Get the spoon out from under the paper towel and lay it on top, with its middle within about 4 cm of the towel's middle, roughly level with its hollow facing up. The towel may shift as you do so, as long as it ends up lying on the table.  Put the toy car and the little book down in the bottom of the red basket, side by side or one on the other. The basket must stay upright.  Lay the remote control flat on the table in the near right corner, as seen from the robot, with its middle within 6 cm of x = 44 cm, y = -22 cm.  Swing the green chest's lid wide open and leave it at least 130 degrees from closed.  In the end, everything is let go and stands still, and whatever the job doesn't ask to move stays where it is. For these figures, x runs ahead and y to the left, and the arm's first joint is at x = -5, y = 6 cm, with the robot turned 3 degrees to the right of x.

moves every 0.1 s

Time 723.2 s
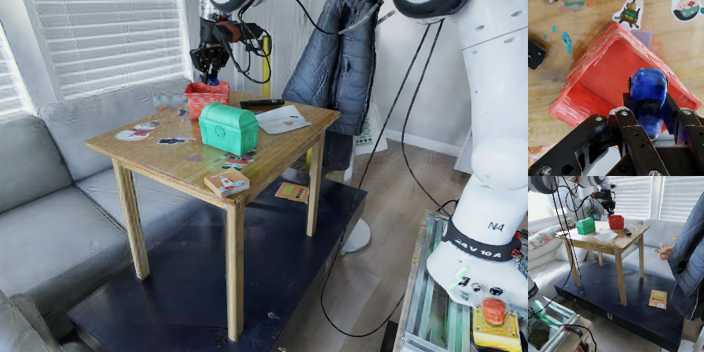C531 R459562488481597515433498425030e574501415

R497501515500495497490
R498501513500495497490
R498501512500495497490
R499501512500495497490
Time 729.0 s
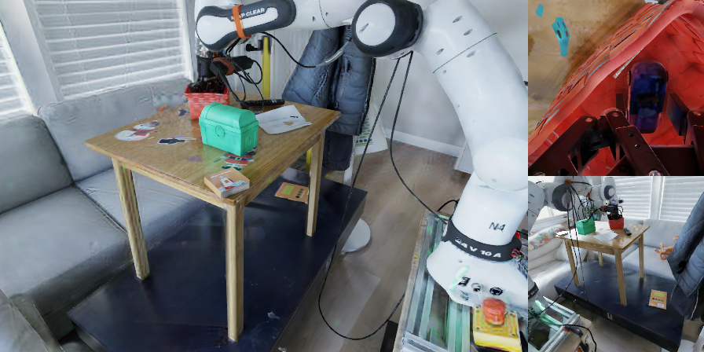C531 R454588497487599510438500422043e563518424

R503451498504500505500
R506431494505500506540
R510421488506500507540
R514437474503502504540
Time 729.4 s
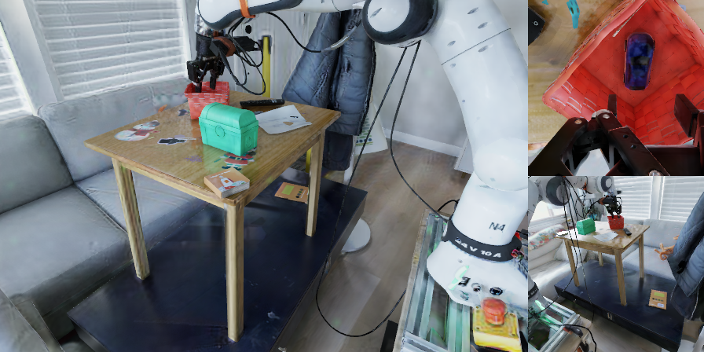C531 R454569497481597516439501421061e567511420

R517457462500503502531
R518475453498504500522
R514489460497504500512
R513492458497505500500
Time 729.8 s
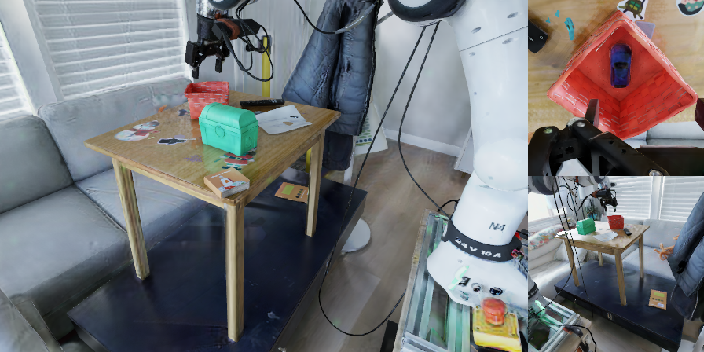C531 R458560487481597517438501422087e573501413

R513491456497506500500
R513489451497506500500
R511489458498505500500
R512489456498505500500
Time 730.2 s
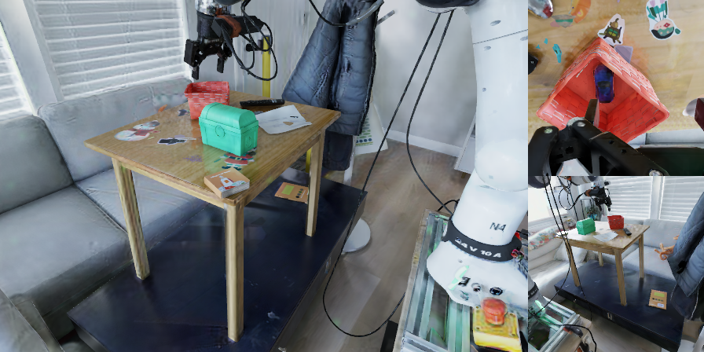C531 R460557476482597517436501423087e578495408

R513490454498505500500
R513491450498506500500
R511493459498505501500
R511494457498505501500
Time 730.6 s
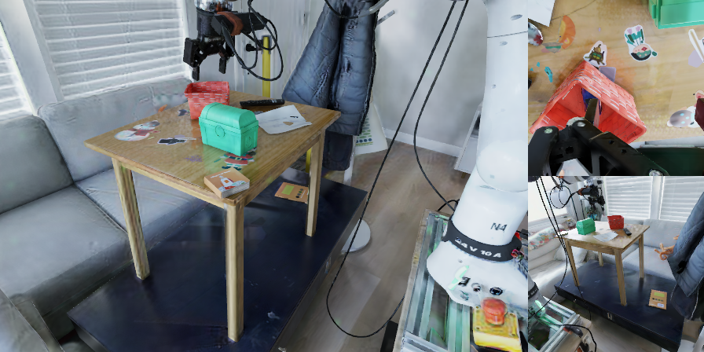C531 R463555465484597516434502425087e582490401

R512495455498505501500
R513496450498506501500
R510496458498505501500
R511496456498505501500
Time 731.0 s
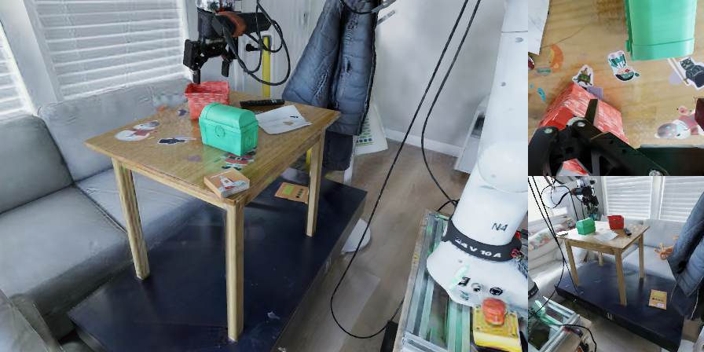C531 R466555453485598516432501427087e587487396

R511498455498505501500
R511499450498505501500
R509498459498505501500
R509500457498505501500
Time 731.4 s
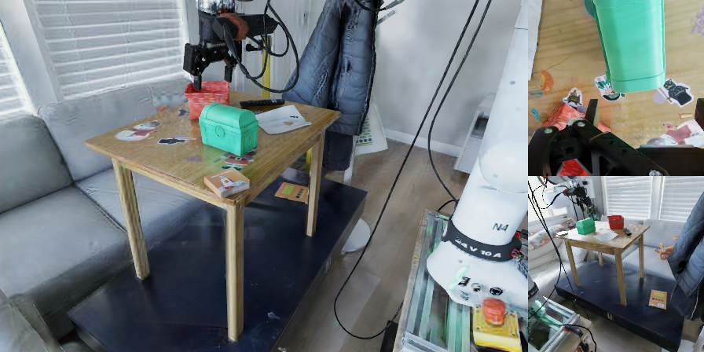C531 R469555441486598516430501429087e591484390

R510502456498505501500
R511504451498506501500
R508503459498505501500
R509505459499505501500
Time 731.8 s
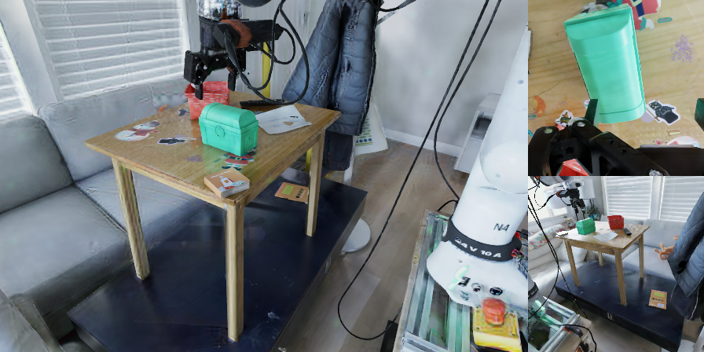C531 R472557430487598515428501431087e595482386

R509507458498505501500
R509510453498505501500
R507507461498505501500
R507510461499505501500
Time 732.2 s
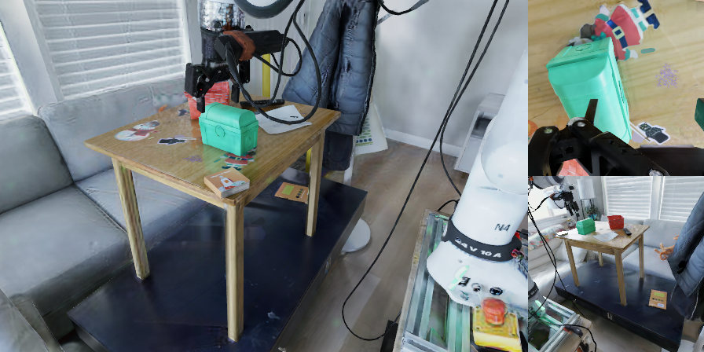C531 R475561419489598515426501433087e598481382

R507512460498505501500
R508516456498505501500
R506512463498505501500
R506514463499505501500
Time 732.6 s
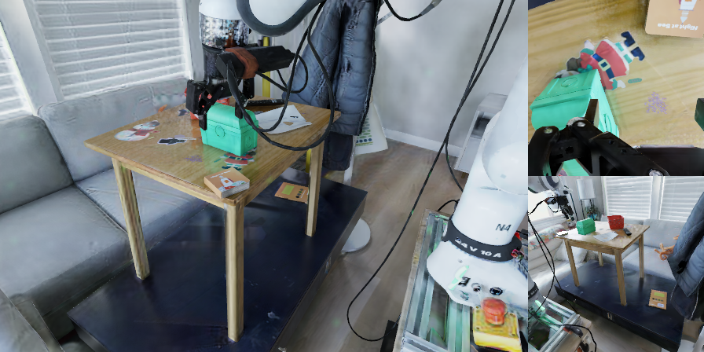C531 R477567409490598514424502435087e600481379

R506516462499505501500
R506519460498505501500
R505515466498505501500
R504512469499505502500
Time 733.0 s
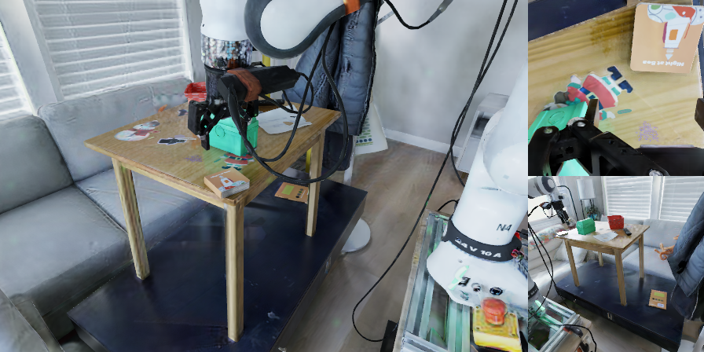C531 R479574400491599514422502437087e601481378

R503509473499504502500
R503507475499504502500
R502506477499504501500
R501503479499503501500
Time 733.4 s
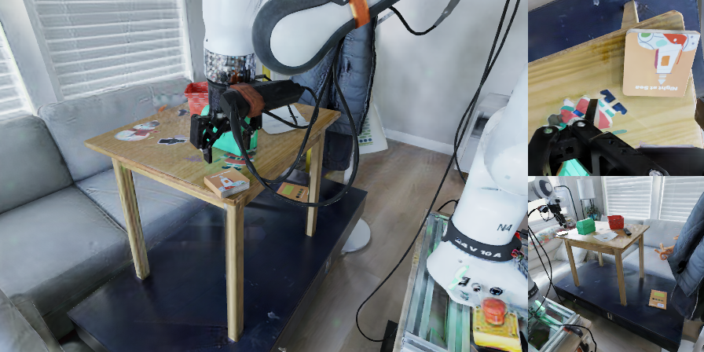C531 R481578394491599514421502438087e602480377

R499501482499503501500
R498500483499503502500
R498500484499503502500
R498500484499503502500
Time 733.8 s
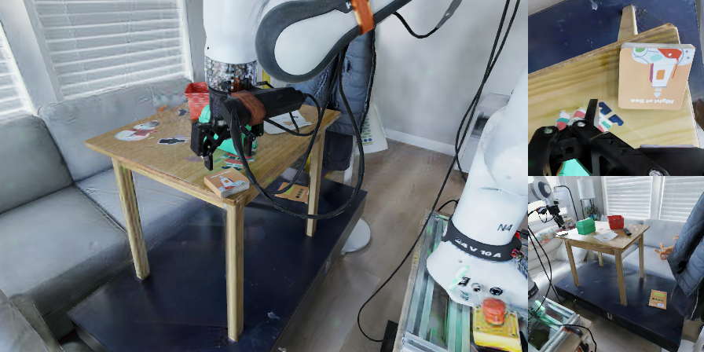C531 R482581392491599513421501439087e602480376

R498499484499503501500
R498497486499503501500
R497495489
R496494491
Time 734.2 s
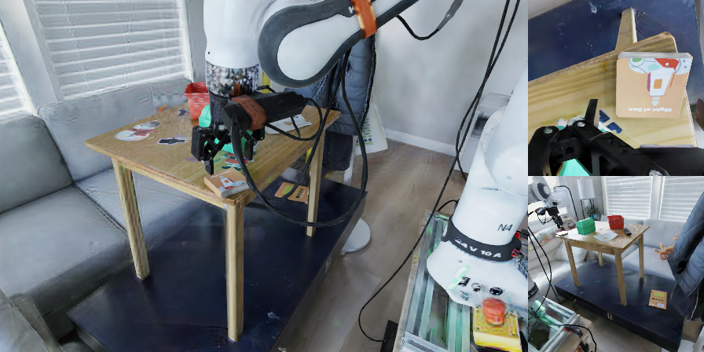C531 R482582390492599513420502440087e602480376

R496494492
R496494492
R496494492
R496494492
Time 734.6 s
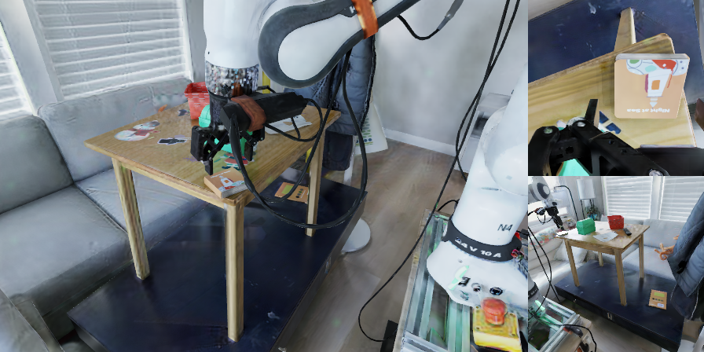C531 R482581389491599513420501441087e602480376

R496495494
R497496497
R498498499
hold
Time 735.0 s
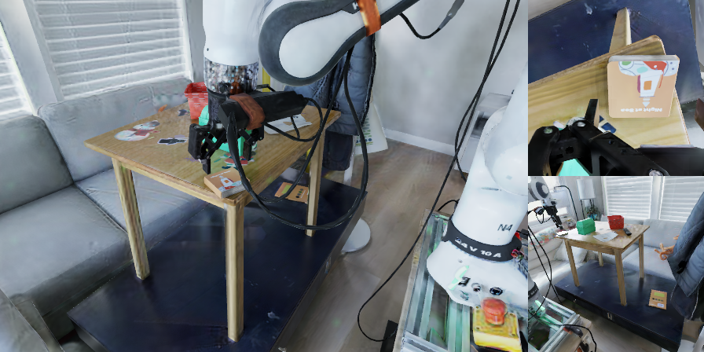C531 R482580388490599513419500441087e602480375

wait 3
R499514503
R499526506
R498532506
R497533507
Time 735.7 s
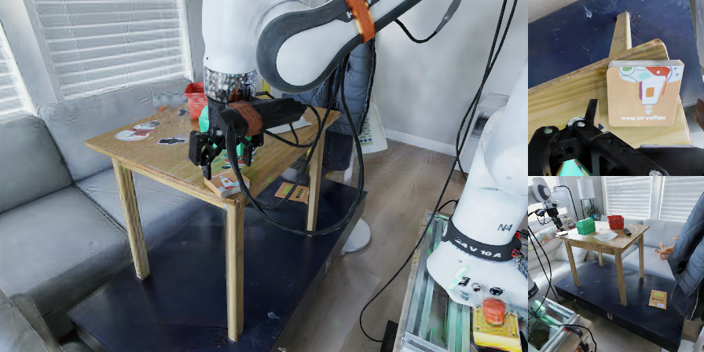C531 R481585388492599511419500442087e600481377

R497526507
R498518506
R498511505
R499506505
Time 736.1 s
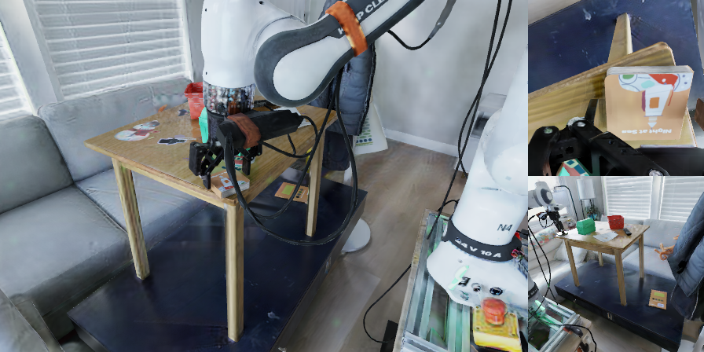C531 R481590388492599511419500442087e598481378

R499504505503499502460
R500504505503499502460
R500504505502499501460
R501504503502500501460
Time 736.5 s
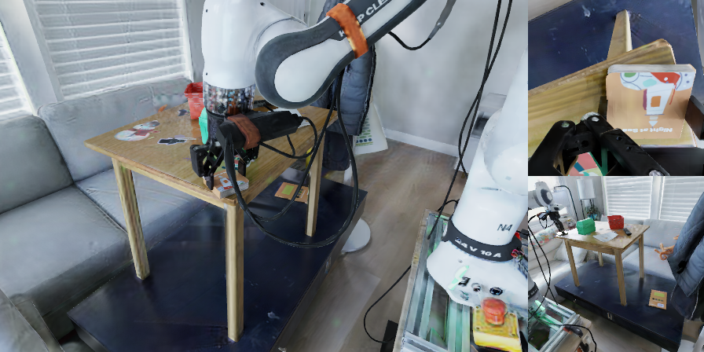C531 R480590389491599512419500441071e598481378

R502504503501500500460
R502504502501500500460
R502504502501499500460
R502504502
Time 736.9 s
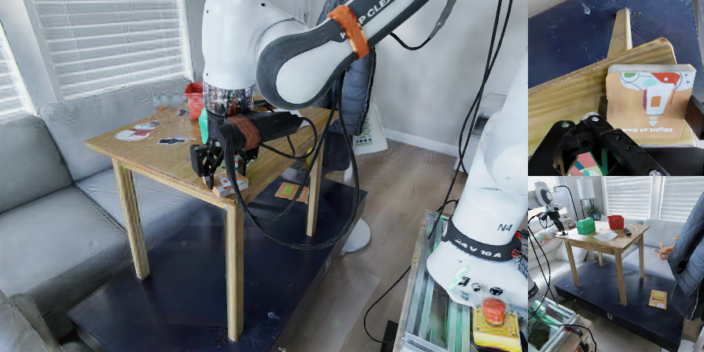C531 R480590389490599513419500441070e598481378

R502504502
R503504502
R503504501
R502488505
R502472509
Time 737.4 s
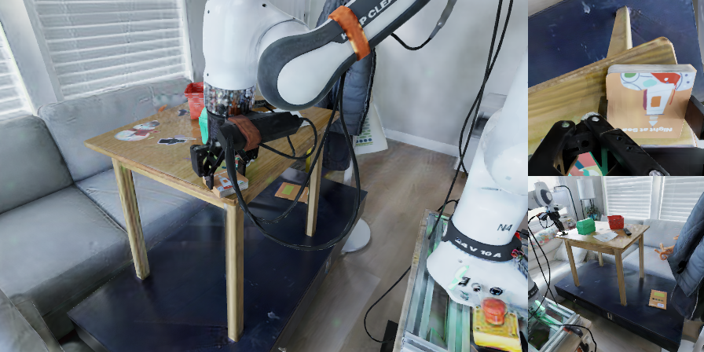C531 R480589389490599513419499441070e598481378

R498455525500498500490
R494441538500496500490
R491433547500494499490
R489432550499493499490
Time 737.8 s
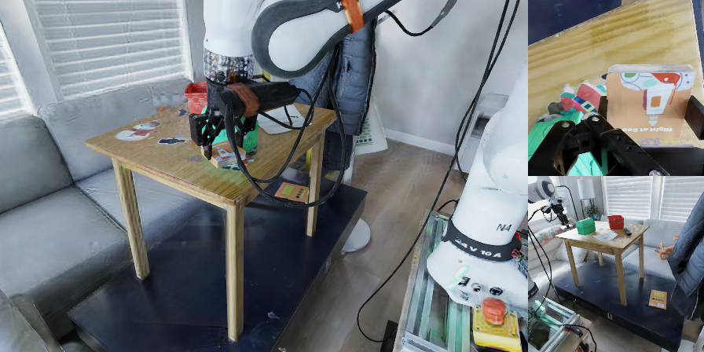C531 R478576402487598517420500440070e601481378

R487438551498493499490
R486443551498492499490
R486456547497493498490
R485467542497493498490
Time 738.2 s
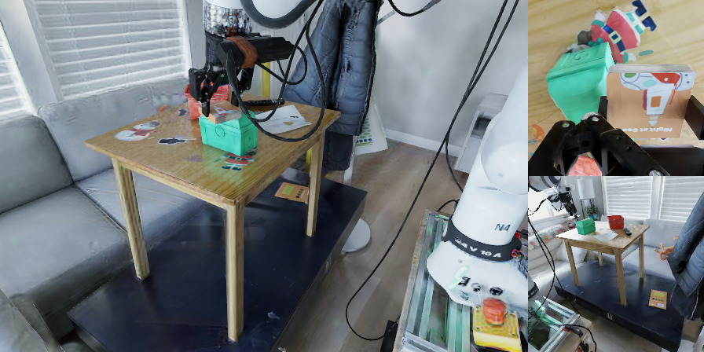C531 R475561420485597519423500437070e601481380

R484476539496493498490
R486484526496494498490
R486489528496494498490
R486491531497494498490
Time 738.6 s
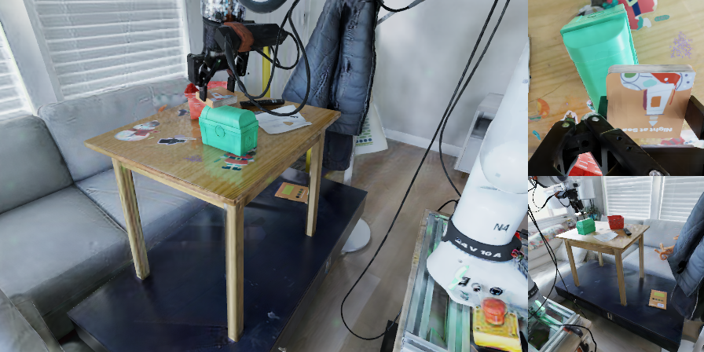C531 R472557431484597518425500434070e597482384

R486492537497493498490
R488493530497494498490
R487495532497494498490
R486498534498494498490
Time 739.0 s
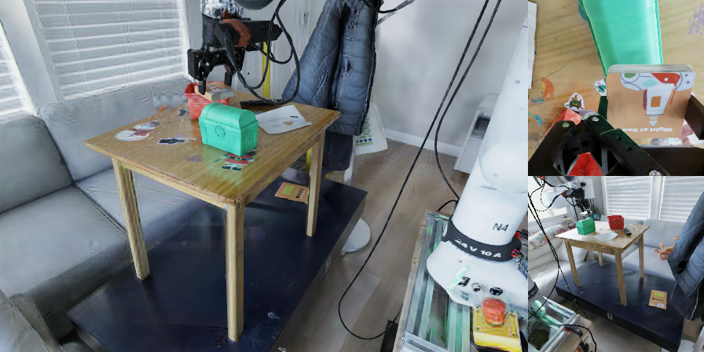C531 R469557442483597518426499432070e593483389

R485499539498494498490
R487499532498494498490
R486500534498494498490
R485500536499494498490
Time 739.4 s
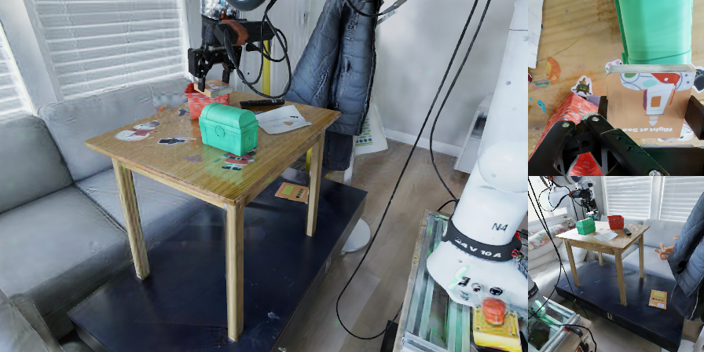C531 R467558453483597517428500430070e589486394

R483500541499494499490
R486500533499494499490
R485501535499494499490
R484501537499494499490
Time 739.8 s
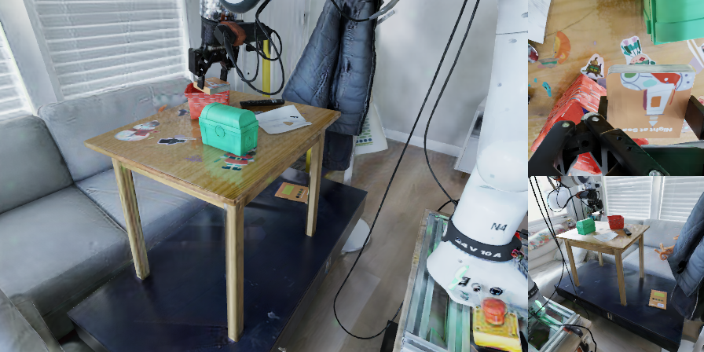C531 R464560464482597518430500429070e584489400

R483501542499493499490
R485500534499494499490
R485501536499494499490
R485502537499494498490
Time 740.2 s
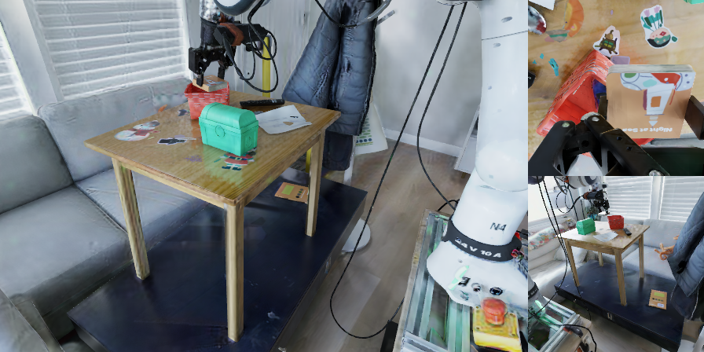C531 R461561476480596518432500427070e580493406

R484502540499494498490
R486501534499494498490
R487501530498494499490
R488501525498495498490
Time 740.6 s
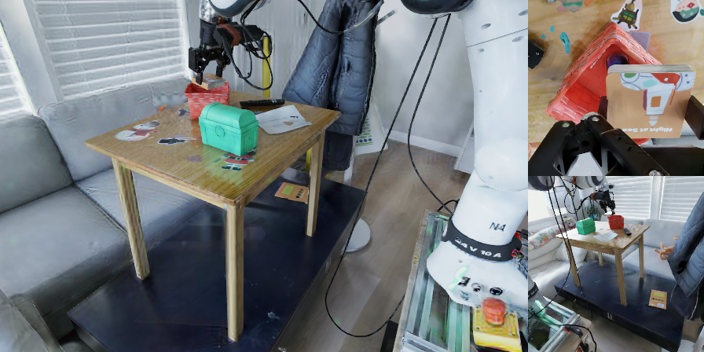C531 R459563487479596518434500425070e575499412

R489499522498495498490
R490499518499495498490
R491499515499495499490
R493499512499495498490
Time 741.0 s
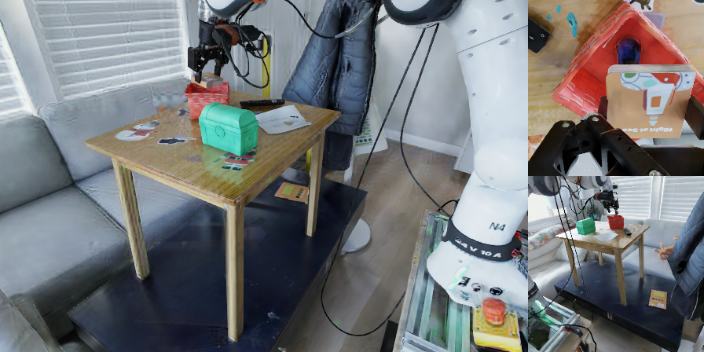C531 R457563493479596518435500424070e572504416

R494498509498496498490
R495498508498496498490
R495498508498496498490
R496499508499496498490
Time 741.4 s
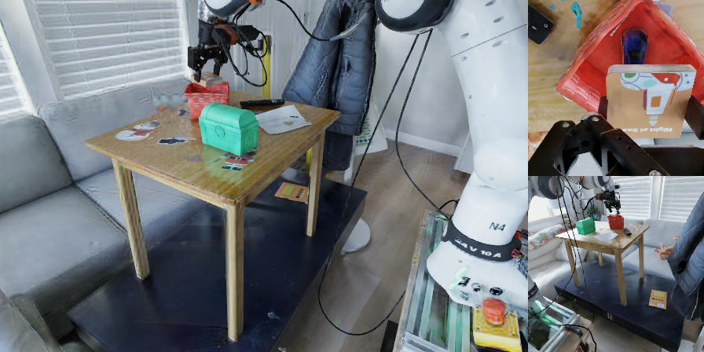C531 R455564496479596518435500424070e570506418

R497499505499496498490
R498499502499496498490
R498498499498496498490
R499497497498496498490
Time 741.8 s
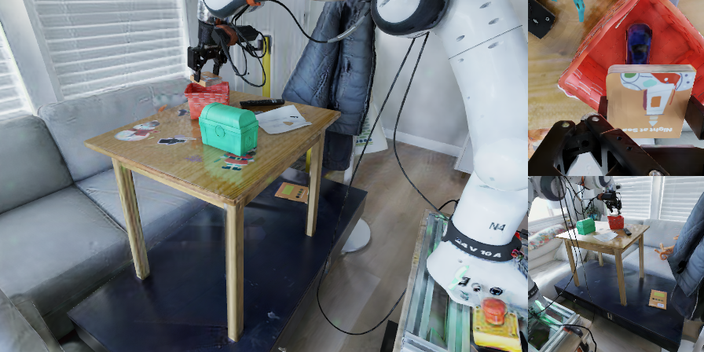C531 R455564498478596518435500424070e569508419

R500497497498496498490
R500498496498496498490
R499498496498497498490
R497499496
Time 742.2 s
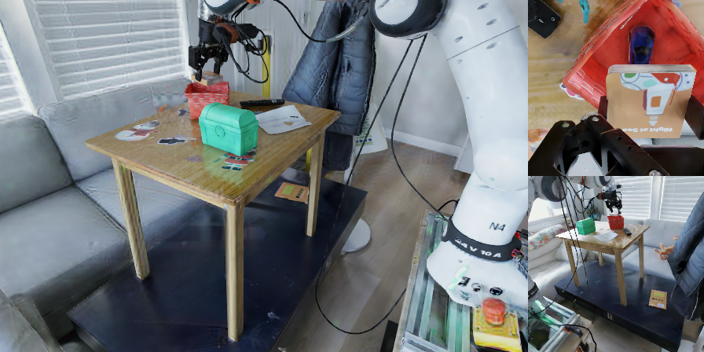C531 R456563498480596517437501422070e568509419

R496500496
R496500497
R498500498
hold
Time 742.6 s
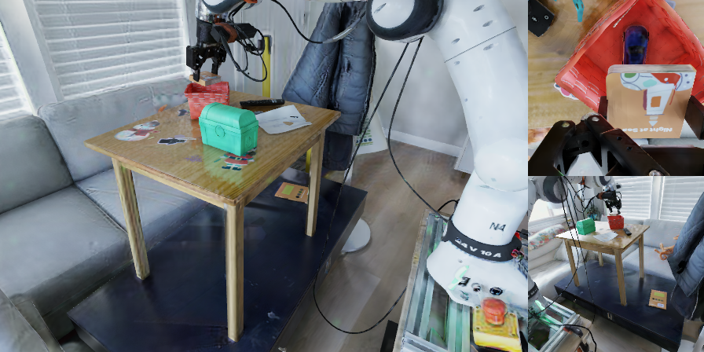C531 R454563497480597516438500421070e567510420

hold
R502500500
hold
hold
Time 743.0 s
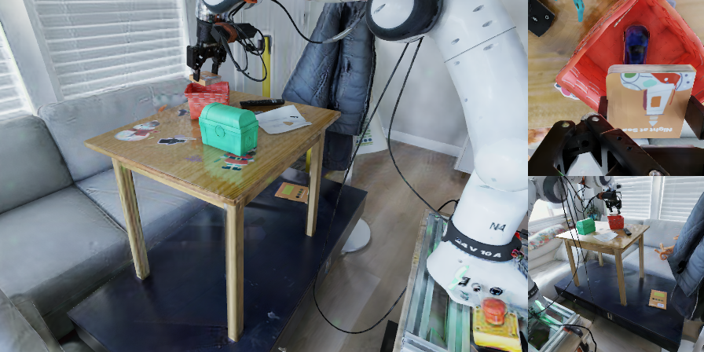C531 R454563497480597516438500422070e567510420

hold
hold
hold
hold
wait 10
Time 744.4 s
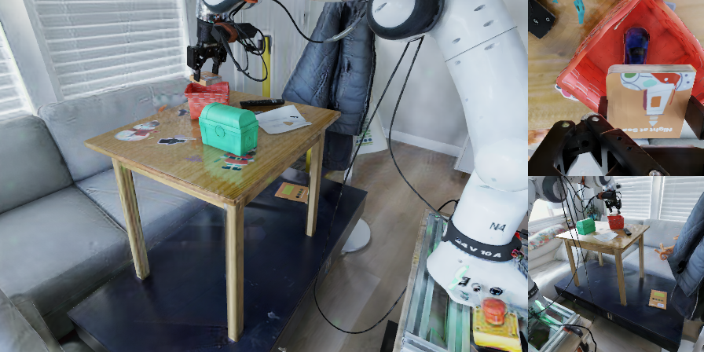C531 R455563497480597516438500421070e567510419

hold
hold
hold
R499515501499500499490
R499528501497501497490
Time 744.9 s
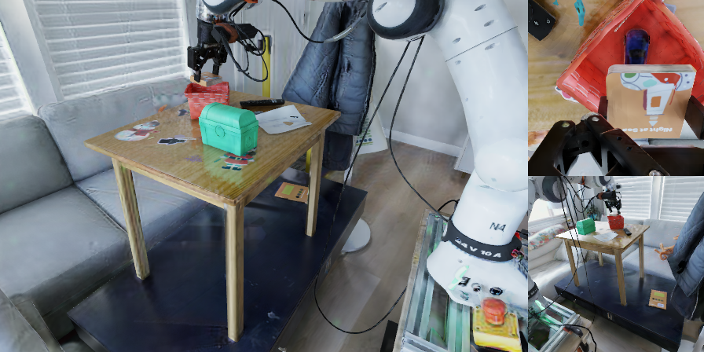C531 R455565497481597515438500421070e567510419

R498529501497501497490
R497532502497501496490
R496530502497501496490
R495527501497501496490
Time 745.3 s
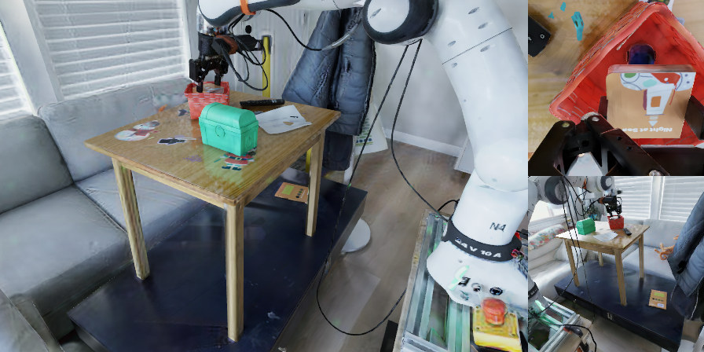C531 R456573497485598512438500422070e566512421

R495523501497501497490
R494517502497501497490
R494514502
R494511502
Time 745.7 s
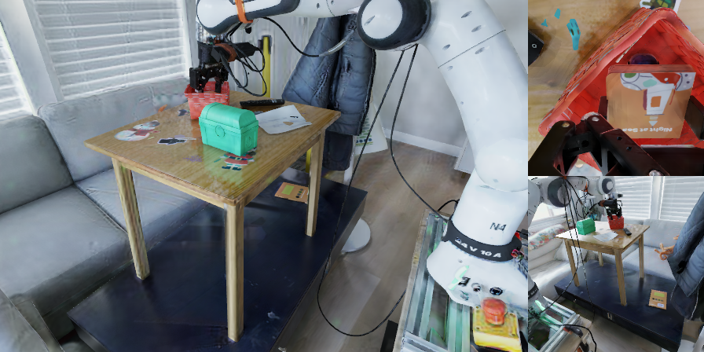C531 R456579496487599510438500422070e564515422

R494511502
R494511502
R494510502
R494510502
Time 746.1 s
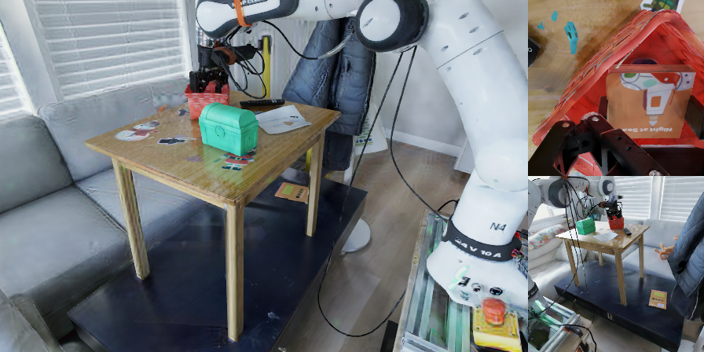C531 R456581496488599510438500422070e564516422

R494508503500501500514
R494506503500501501507
R494505503501501501507
R494505502
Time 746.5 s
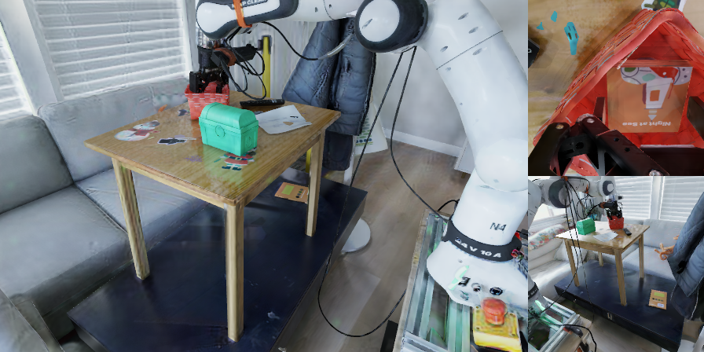C531 R456582496488599510438500422077e564516422

R494505502
R494505502
R495504502
R496504502
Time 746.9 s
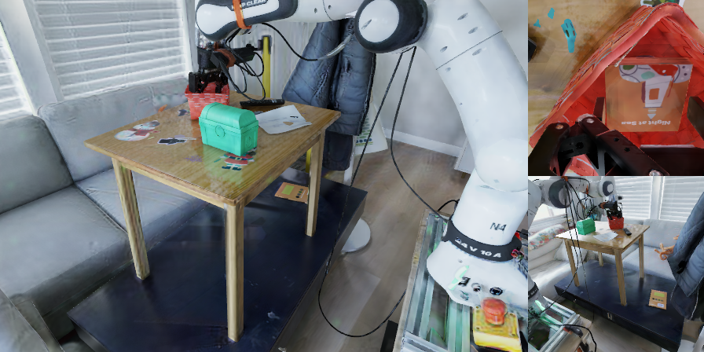C531 R456582496487599510438500422077e564516422

R497503501
R498503501
R498502501
R499500502
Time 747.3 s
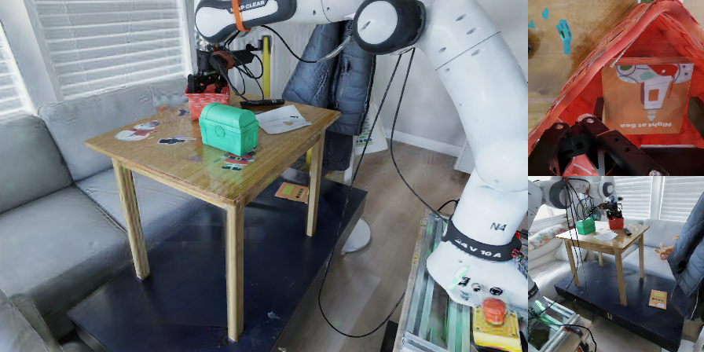C531 R455584496487599510437500422077e563517422

R499497502
R500496502
R501496501
R501498500
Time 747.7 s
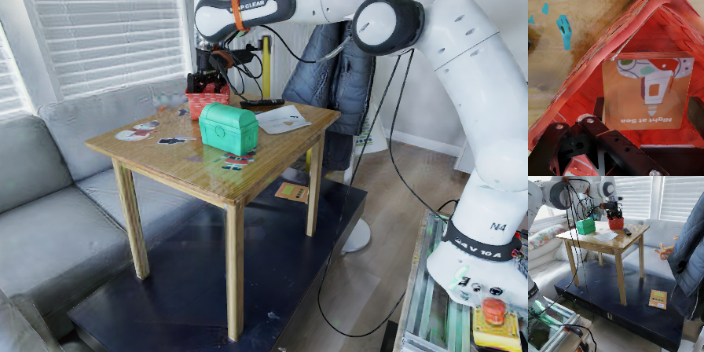C531 R454583497487599510437500422077e563518422

R502499500
R502500499
R502500500
R502500499
R502500499
R502500499
R502500499
hold
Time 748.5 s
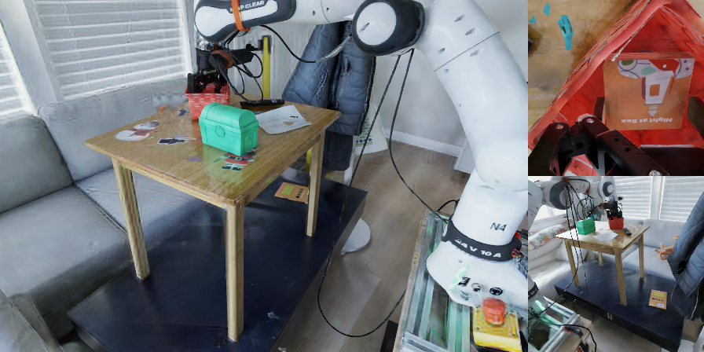C531 R455583497487599510437500422077e563518422

hold
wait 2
R500477500502500502500
R500455500504500505500
R510441498504497505471
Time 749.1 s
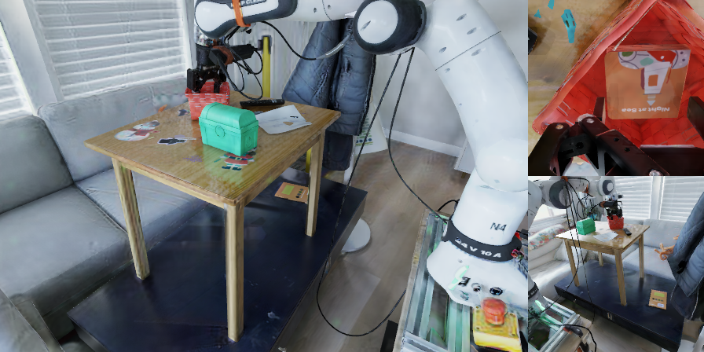C531 R454577498485598512437500422075e564516422

R521435495504494505471
R537452492501490501474
R549472489498487497485
R554488486495485495495
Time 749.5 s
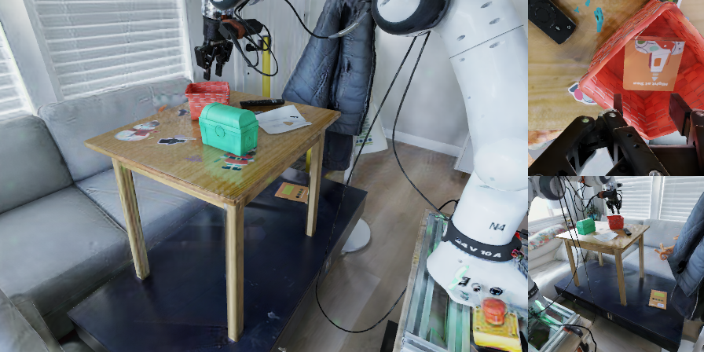C531 R462561498484597515442503418048e570507418

R555501484494484494500
R555508482494483494500
R553512481494483494500
R550519480494482494500
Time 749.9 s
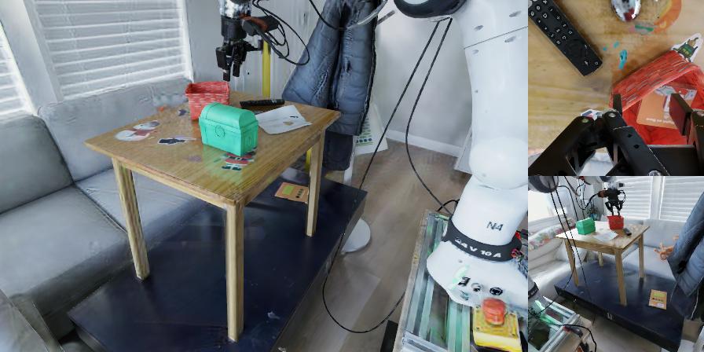C531 R476563497490599510454504411048e578500416

R546525481494482494500
R541528481495483495500
R530522483495487497500
R520521485496488498500
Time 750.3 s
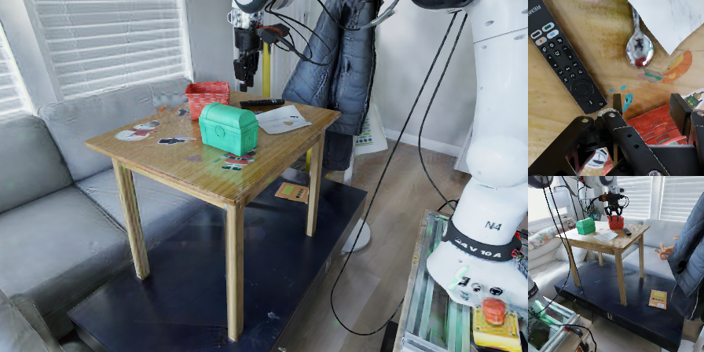C531 R487570495497600504466503406048e582497415

R512520488497489500500
R508520490497490500500
R505518492497491501500
R503515495498492501500
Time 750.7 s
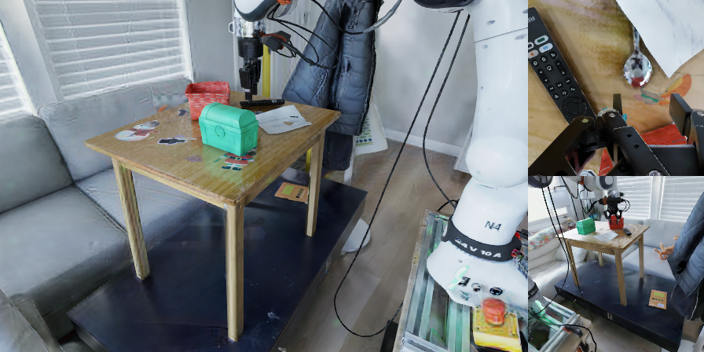C531 R491576492501600502473502404048e582496415

R501513497499493502500
R500512498499494502500
R499513499499494502500
R498513500499494502500
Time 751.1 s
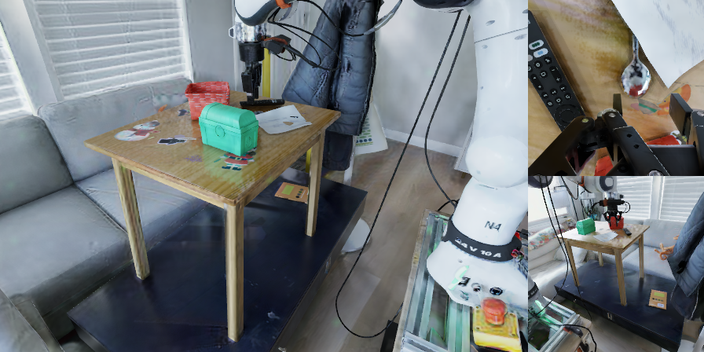C531 R492579491502600500476501403048e582496415

R498513501499494502500
R497510501500495503500
R497507501500496503500
R497504501501496503500
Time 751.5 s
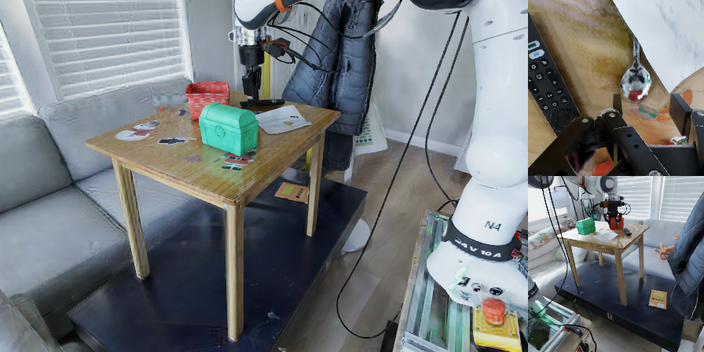C531 R492581491503600499478500402048e582497416

R496503501501496503500
R496503502501497503500
R496503502501497503500
R498503501500497503500
